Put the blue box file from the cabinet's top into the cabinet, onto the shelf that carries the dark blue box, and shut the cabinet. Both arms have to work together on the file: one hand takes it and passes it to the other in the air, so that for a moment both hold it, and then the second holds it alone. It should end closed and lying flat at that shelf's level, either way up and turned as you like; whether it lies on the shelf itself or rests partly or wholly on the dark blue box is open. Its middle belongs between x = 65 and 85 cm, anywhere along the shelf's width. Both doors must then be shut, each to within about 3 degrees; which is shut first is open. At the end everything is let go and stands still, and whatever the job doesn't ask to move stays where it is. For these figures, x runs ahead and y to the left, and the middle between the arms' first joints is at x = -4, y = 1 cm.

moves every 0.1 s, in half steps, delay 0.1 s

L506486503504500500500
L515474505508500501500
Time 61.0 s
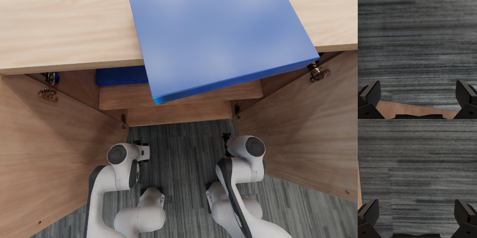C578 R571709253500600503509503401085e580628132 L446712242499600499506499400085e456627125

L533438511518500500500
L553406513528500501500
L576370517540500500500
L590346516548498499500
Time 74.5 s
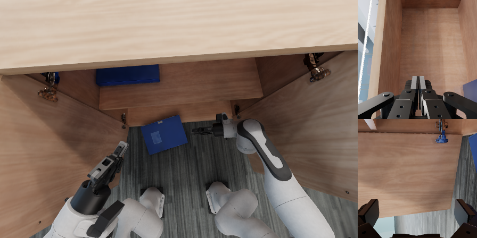C578 R521692272403525495525597501085e595621170 L465595251548501588499600500001e411658105

R497690557503496486500
R496690559503496486500
R496688565503494486500
R497682569503494488500
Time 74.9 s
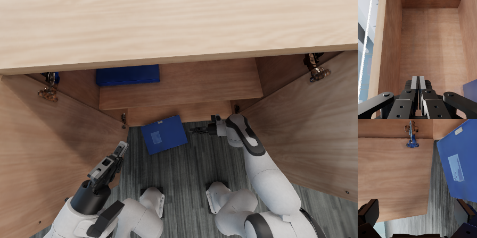C578 R521719277405532495532595501085e580622188 L465595251548501588499600500001e411658105

R497676569503494490500
R493664569501494492500
R493654569502496496500
R494632565
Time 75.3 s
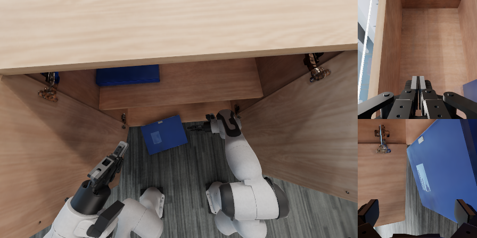C578 R520744283408538494538593501085e563631208 L465595251548501588499600500001e411658105

R496614561
R499584550
R500558542502496504500
R501530532503498506500
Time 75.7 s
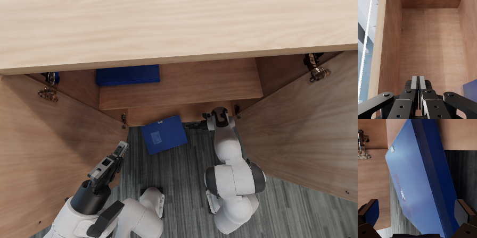C578 R519761289408540493540592501085e555642221 L465595251548501588499600500001e411658105

R500510526503498506500
R500500520505500506500
R502498518505500506500
R502498516503500506500
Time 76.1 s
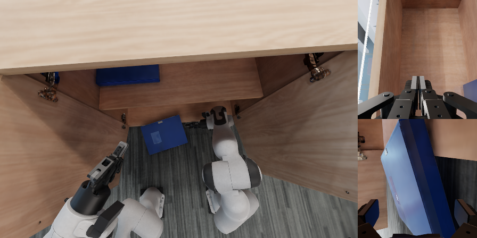C578 R518764291409540493540592501085e554645224 L465595250548500588499600500001e411658105

R501500514503500506500
R503502512
R503506510
R500506504
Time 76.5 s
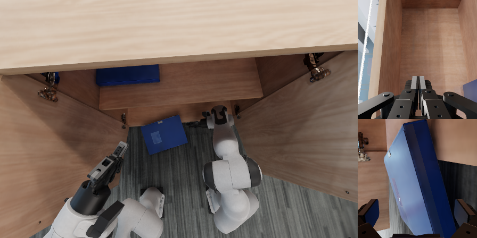C578 R519763292408538493538593502085e554646225 L465595250548501588499600500001e411658105

R498504502
hold
hold
hold
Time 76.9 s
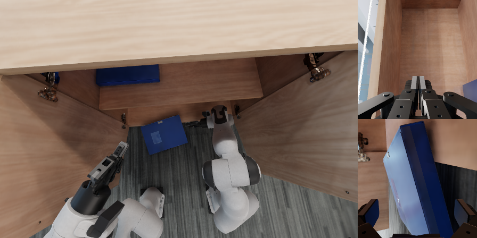C578 R519764293408537493537593503085e554647226 L465595250548501588499600500001e411658105

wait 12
R498502496502498504500
R494508497507496505500
R485522495513490515500
R477536494520486522500
R469546493520484524500
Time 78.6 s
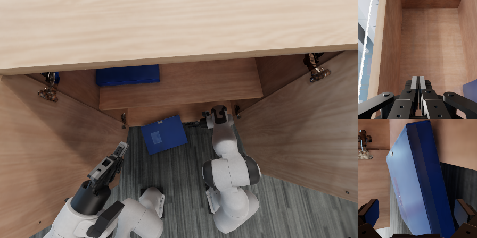C578 R517763292406535492534594507085e554648226 L465595250548501588500600500001e411658105

R464554497518484522500
R458546502514486517500
R450534505511488513500
R446522505509490509500
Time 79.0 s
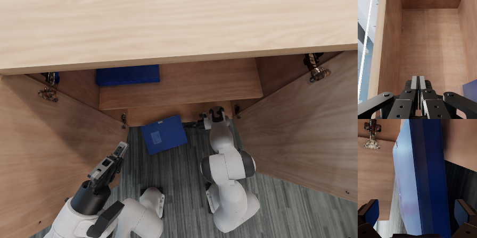C578 R512768290404526488524596517085e553653231 L465595250548501588500600500001e411658105

R446514503509490509500
R452512503507492507500
R458516502507494505500
R466518505
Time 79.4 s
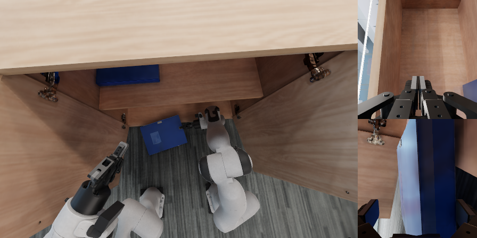C578 R504768289404523485520596520085e552655232 L465595250548501588500600500001e411658105

R474518504
R482518506
R489518507
R491518507
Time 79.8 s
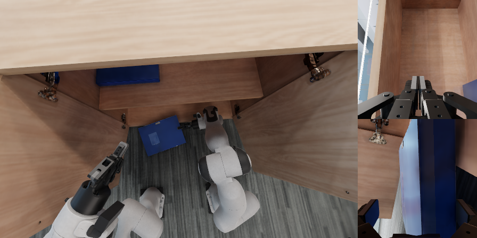C578 R502768289404522484518596521085e551656232 L465595250548501588500600500001e411658105

R491520507
R493518507
R494516505
R498512502
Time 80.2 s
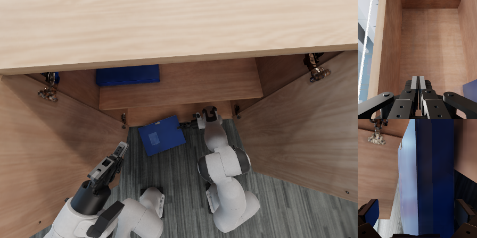C578 R501769290404522484518596522085e551657232 L465595250548501588500600500001e411658105

R500506502
hold
R502496500
R502494500
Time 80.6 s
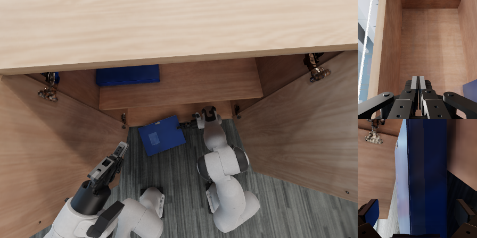C578 R500771290404522484518596523085e550658233 L465595250548501588500600500001e411658105

R502496500
R502496500
R502496500
R502496500
R502496500
R502496500
R502496500
R502496500
R502496500
R502496500
R502496500
R502496500
R502496498
hold
R500498496
R500500496
R500500496
R495500494
R489500493
R479500492
R467500491
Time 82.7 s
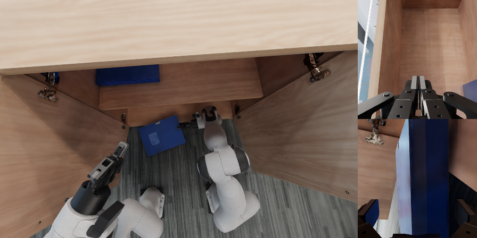C578 R500770290404522484518596523085e550658233 L465595250548500588500600500001e411658105

R465500493
R467500493
R478502496
R486502497
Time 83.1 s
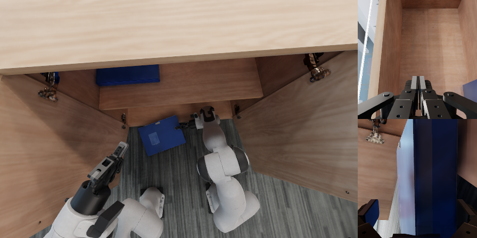C578 R496770289404522483518596523085e550658232 L465595250548500588500600500001e411658105

R492502499
R492502501
R492502501
R494500499
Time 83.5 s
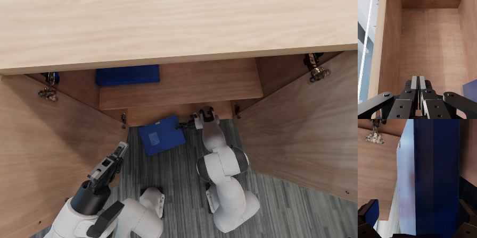C578 R496770289404522484518596523085e550657232 L465595250548500588500600500001e411658105

R494500499
hold
hold
hold
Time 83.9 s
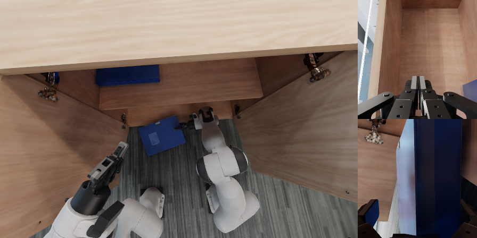C578 R495770289404522484518596523085e549657232 L465595250548500588500600500001e411658105

hold
hold
hold
hold
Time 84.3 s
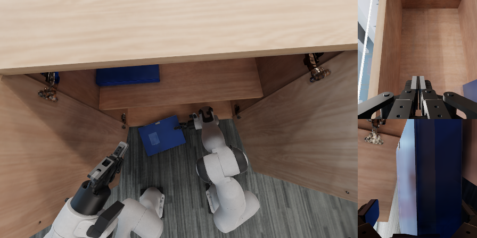C578 R495770289404522484518596523085e549657232 L465595250548500588500600500001e411658105

hold
hold
hold
hold
R500500498500500500460
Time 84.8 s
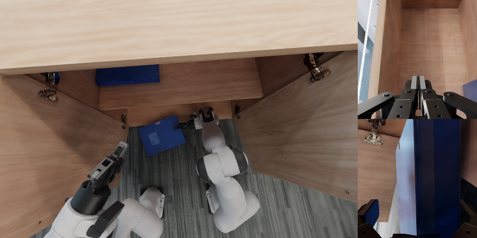C578 R495770289404522484519596523085e549657232 L465595250548500588500600500001e411658105

R500500498500500500460
R500500498500500500460
R500500498500500500460
R498500500500500500460
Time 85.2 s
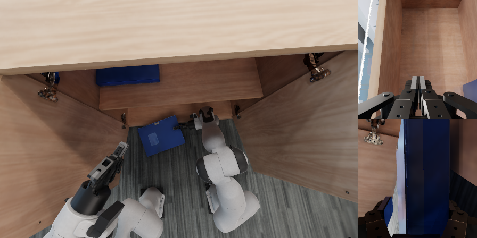C578 R495770289404522484519596522050e549657232 L465595250548500588500600500001e411658105

R498498500500500500460
R500500502500500500464
R500502502502500500471
R500502502502500500471
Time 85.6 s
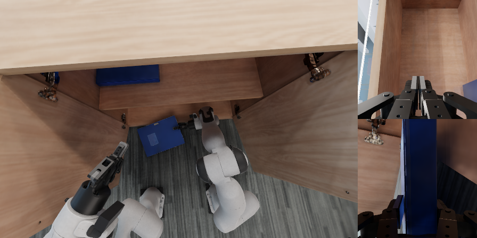C578 R495770289404522484518596522029e549657232 L465595250548500588500600500001e411658105

R500502502502500500471
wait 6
R500500502
hold
R500496502500500504490
R500492502501500506490
R500488502499500510490
R500482502499500514490
R500474500496500518490
R502468498492502523490
R503456492486504525490
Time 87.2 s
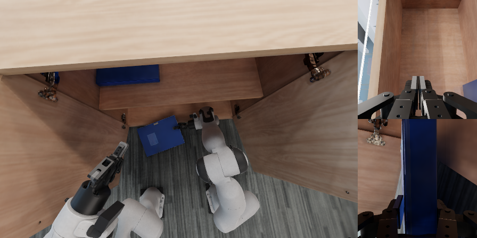C578 R495769289403521485517596522029e549657232 L465595250548500588500600500001e411658105

R505450485481506528490
R504444478474508527490
R505440473470510525490
R505434469468512523490
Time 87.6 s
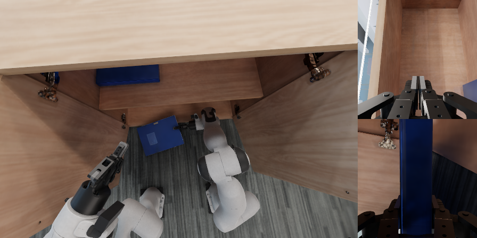C578 R495766288402513487510598518027e551657232 L465595250548500588500600500001e411658105

R503428470468512521490
R503432474472510519490
R502436478475508516490
R500446484481506516490
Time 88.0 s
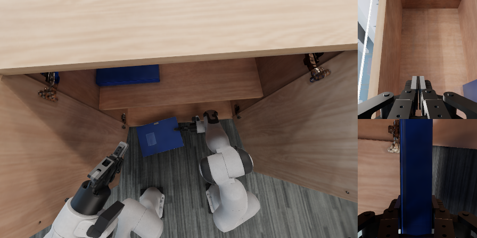C578 R496762285401507491506599508027e553654231 L465595250548500588500600500001e411658105

R501454490483504514490
R499462492487502513490
R500466496487500513490
R500466496487500513490
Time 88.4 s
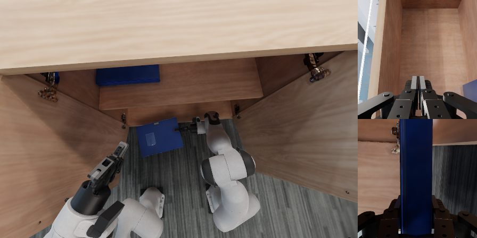C578 R496760284400506493506600505027e554652230 L465595250548500588500600500001e411658105

R500466496489500513490
R500470498491500511490
R502480498495500507490
R502488498
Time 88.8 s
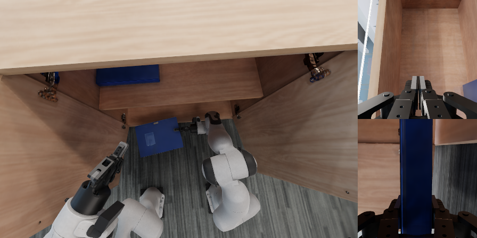C578 R496757284400501493501600501027e555652230 L465595250548500588500600500001e411658105

R500496496
R498502496
R498504496
R500504496
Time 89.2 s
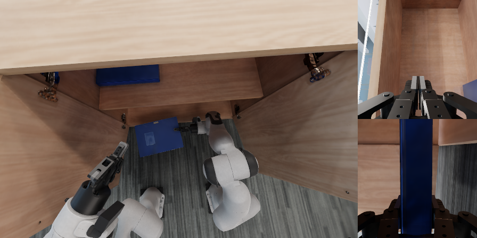C578 R496755284400499493499600500027e556651230 L465595250548500588500600500001e411658105

R500504498
R500504498
R500504498
R500504498
R500504498
R500504498
R500504498
R500504498
R500504498
R500504498
R500504498
R500504500
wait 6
R504488498
R507476493500502500490
R515442485500506500490
R522408474500510500490
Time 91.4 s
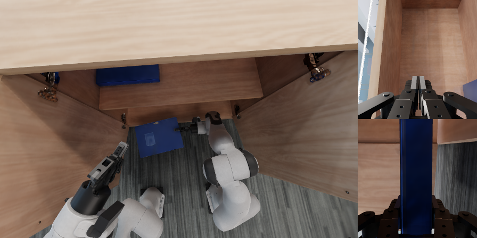C578 R497755283400500493500600500027e556650229 L465595250548500588500600500001e411658105

R530370461498514500490
R537344448498518500490
R541328442496520500490
R542322438496520500490
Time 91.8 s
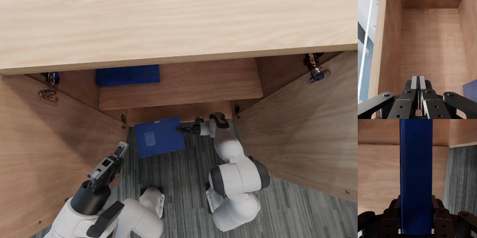C578 R500741281400500497500600502027e561639219 L465595250548500588500600500001e411658105

R537318442494518501490
R533316449494514503490
R524314461496512502490
R521312470496510502490
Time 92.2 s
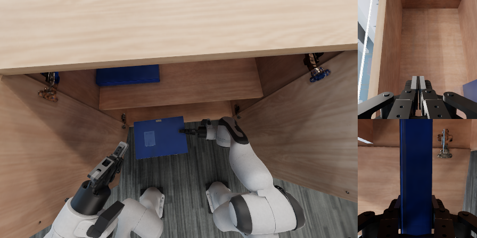C578 R505716276400501504501600502027e573624196 L465595250548500588500600500001e411658105

R518312478496508502490
R516312480496506502490
R513316485496506500490 L504504500500496500499
R511320487496506500490 L508508499500492500499
